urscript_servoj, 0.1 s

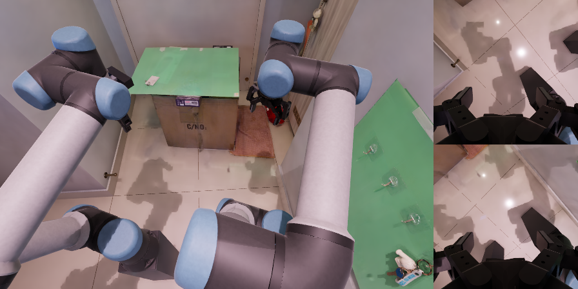R joints -202 -114 105 -79 -89 21, 335 -232 290, -2 3 -100, -68 -73 -1, 85. L joints -204 -116 105 -79 -89 17, 327 257 299, 1 2 -100, -66 -75 -2, 85. Camera -161 -45 847, 57 -3 -82, -6 -100 -1
servoj([-3.5182, -1.9960, 1.8354, -1.3848, -1.5490, 0.3749]) # right
rq_move(0) # right
servoj([-3.5595, -2.0291, 1.8384, -1.3778, -1.5517, 0.2983]) # left
rq_move(0) # left

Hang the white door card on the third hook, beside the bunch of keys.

servoj([-3.4217, -1.9295, 1.8309, -1.4678, -1.5107, 0.6547]) # right
